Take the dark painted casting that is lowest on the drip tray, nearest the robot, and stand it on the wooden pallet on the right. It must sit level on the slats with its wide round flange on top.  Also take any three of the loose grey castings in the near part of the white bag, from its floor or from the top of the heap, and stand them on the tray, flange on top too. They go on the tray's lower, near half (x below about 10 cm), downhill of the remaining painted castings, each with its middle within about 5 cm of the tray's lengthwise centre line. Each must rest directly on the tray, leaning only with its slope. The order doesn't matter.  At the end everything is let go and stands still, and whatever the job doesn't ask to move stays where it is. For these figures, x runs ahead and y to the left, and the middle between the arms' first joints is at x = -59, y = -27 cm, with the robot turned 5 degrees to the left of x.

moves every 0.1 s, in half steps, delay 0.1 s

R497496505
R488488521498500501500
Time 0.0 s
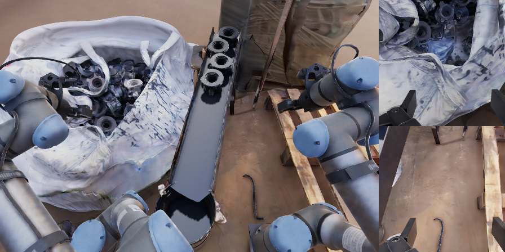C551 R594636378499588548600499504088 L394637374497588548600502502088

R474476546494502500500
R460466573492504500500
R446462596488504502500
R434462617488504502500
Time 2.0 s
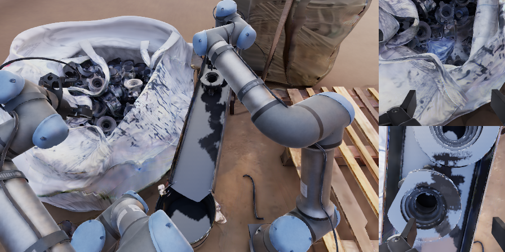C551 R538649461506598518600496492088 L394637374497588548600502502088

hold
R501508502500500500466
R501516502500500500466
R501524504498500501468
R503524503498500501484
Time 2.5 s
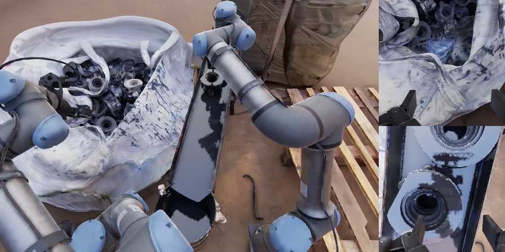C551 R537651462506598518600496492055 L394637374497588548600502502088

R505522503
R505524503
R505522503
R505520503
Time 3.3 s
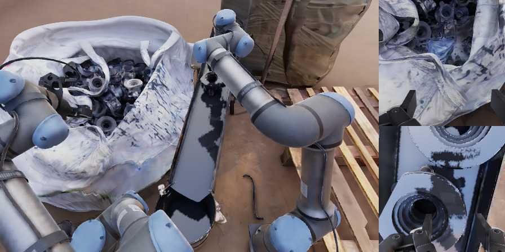C551 R538659463505598517600496492054 L394637374497588548600502502088

R503518501
R504516501
R505514503
R505514503
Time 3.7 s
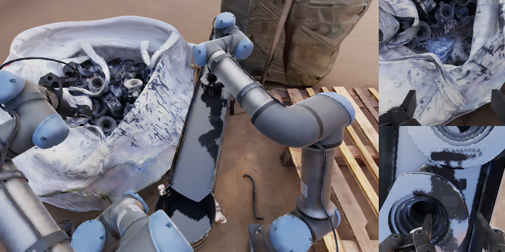C551 R538661463505598518600496492054 L394637374497588548600502502088

R503512501
R503512501
R503512501
R503512501
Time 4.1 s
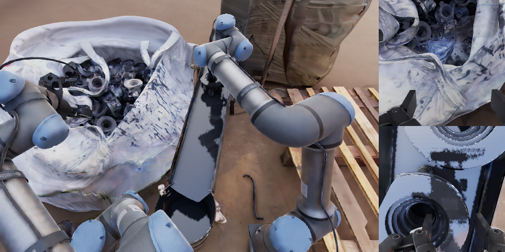C551 R538663464505598518600496492054 L394637374497588548600502502088

R503510501
R503508501
R503508501
R504508499
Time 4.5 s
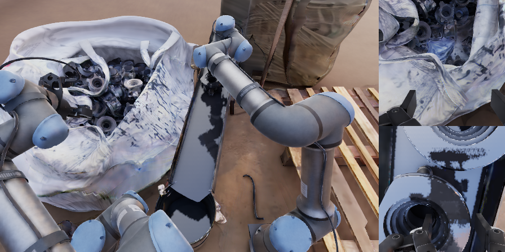C551 R538664464505598518600496492054 L394637374497588548600502502088

R504510499
R502510499
R503506501
R503506501
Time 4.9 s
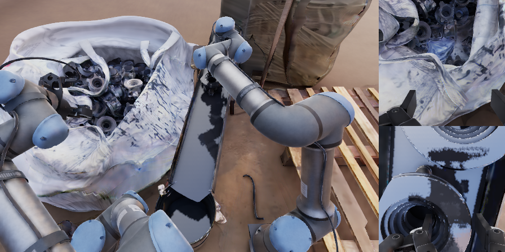C551 R538665464505598518600496492054 L394637374497588548600502502088

R503508501
R503508501
R504508501
R504506499
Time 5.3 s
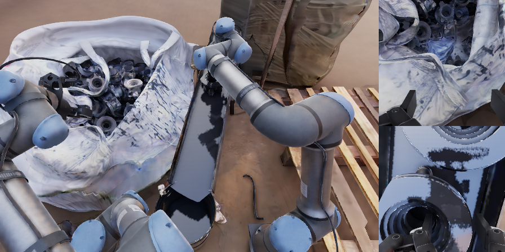C551 R538666464505598518600496492054 L394637374497588548600502502088

R504506499
hold
hold
hold
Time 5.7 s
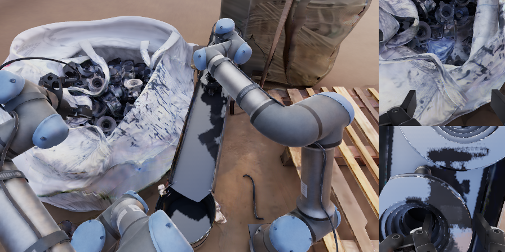C551 R539667464505598517600496492054 L394637374497588548600502502088

R500500500500500500460
R500500500500500500460
R500500500500500500460
R500500500500500500464
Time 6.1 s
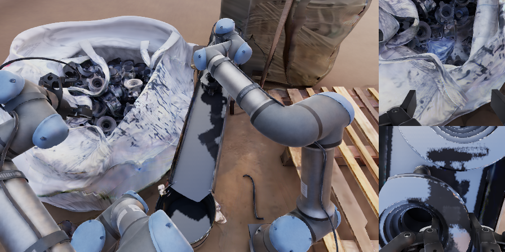C551 R539667464505598517600496492036 L394637374497588548600502502088

R500500500500500500464
R500500500500500500464
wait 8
R499494498501500496490
R499488498500502492490
R499480496500502485490
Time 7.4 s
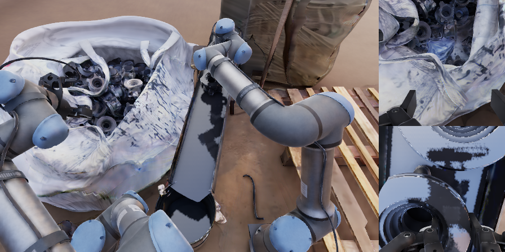C551 R539666464507598517600495492036 L394637374497588548600502502088

R500474500500502485490
R499472498501502483490
R497470499502504485490
R492468496501504483490
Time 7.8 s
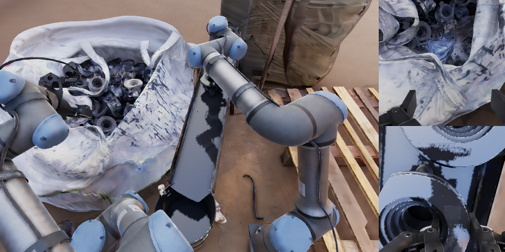C551 R539663463518597515598483490036 L394637374497588548600502502088

R489466497500504481490
R481460493500504473490
R478454490500506466490
R480452489499506465490
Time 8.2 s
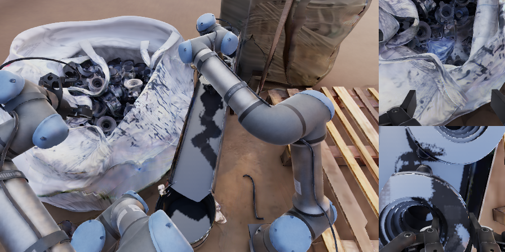C551 R537657461534593513594467488036 L394637374497588548600502502088

R486458490500506466490
R494468494501504475490
R498474494500504481490
R508470493501500489490
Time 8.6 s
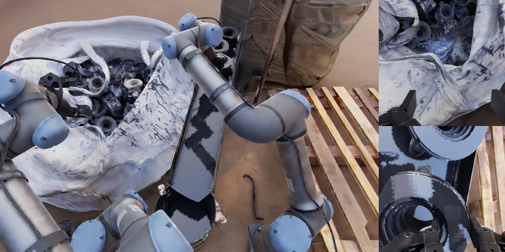C551 R535652459549586511587452486036 L394637374497588548600502502088

R515460489501496491490
R540448481501490491490
R559434475503488491490
R582426468503486489490
